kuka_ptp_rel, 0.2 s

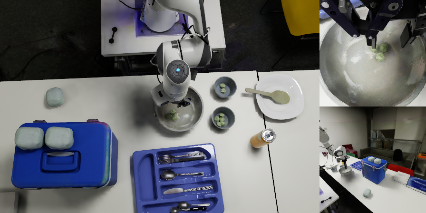R joints 6 5 1 -147 0 152 25, 445 51 117, -1 0 -100, -31 -95 0, 45. Camera 789 0 1248, -28 0 -96, 1 100 -1

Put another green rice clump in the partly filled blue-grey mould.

PTP_REL {A1 0.25, A2 0.09, A3 -0.21, A4 0.00, A5 0.03, A6 0.07, A7 -0.03}
